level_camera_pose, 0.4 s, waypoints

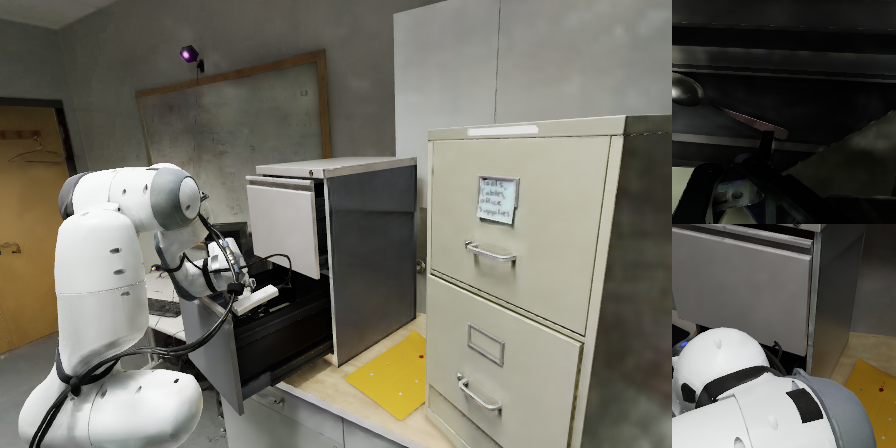R -274 603 937, 23 97 -12, -72 9 -69, 83. Camera 760, -1 24 97, 100 5 0
R431651484523597488428509431083

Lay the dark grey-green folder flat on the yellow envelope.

R441653492525596491429512431083
